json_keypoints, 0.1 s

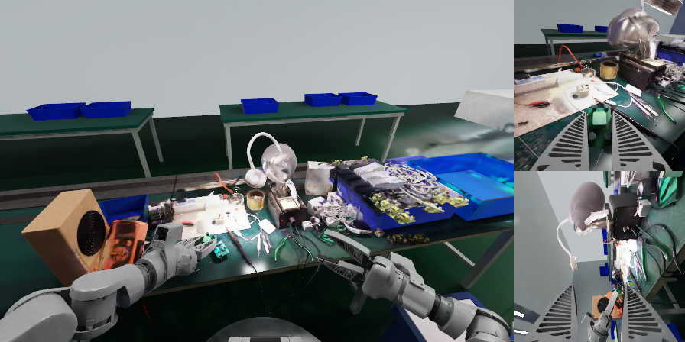R 274 -168 138, 61 79 4, -5 9 -99, 83. L 341 185 83, 80 -34 -49, -34 -94 8, 40. Base. Camera -120 24 614, 86 0 -50, 0 -100 0
{"right": {"points": [200.4, -262.5, 132.5, 276.2, -172.3, 189.0, 271.5, -163.1, 86.4]}, "left": {"points": [244.7, 225.5, 142.0, 330.8, 157.0, 85.5, 351.3, 213.0, 80.5]}, "base": [0.0, 0.0, 0.000]}

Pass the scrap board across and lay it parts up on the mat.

{"right": {"points": [200.2, -262.7, 131.6, 276.2, -172.5, 188.4, 271.2, -163.3, 84.6]}, "left": {"points": [256.9, 240.0, 134.8, 342.6, 187.1, 63.9, 356.0, 240.5, 61.8]}, "base": [0.0, -0.1, 0.000]}
